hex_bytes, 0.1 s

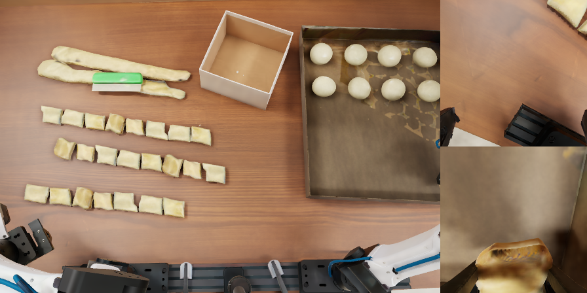R 545 873 183, 0 100 -1, 100 -1 -2, 44. L -406 791 22, -8 98 17, 86 -1 51, 94. Camera 919, -1 96 29, 100 1 0

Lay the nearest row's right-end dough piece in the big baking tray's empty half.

8008008008008008008CF800800800800800800000
